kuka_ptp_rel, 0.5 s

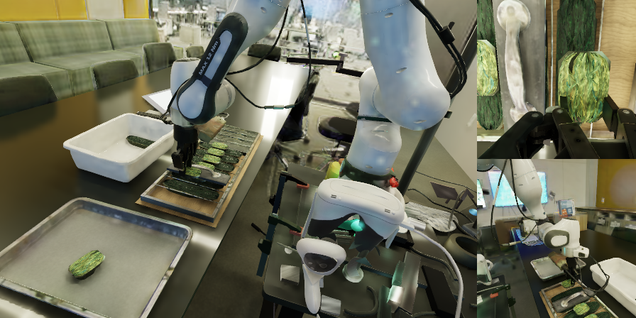R joints 23 27 -12 -131 14 157 -8, 512 83 100, 0 0 -100, -12 99 0, 38. Camera 123 716 586, 28 -82 -50, -92 -38 12

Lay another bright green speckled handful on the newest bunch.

PTP_REL {A1 -0.83, A2 3.29, A3 1.16, A4 0.31, A5 1.67, A6 2.86, A7 -1.22}
GRIP(0.0)
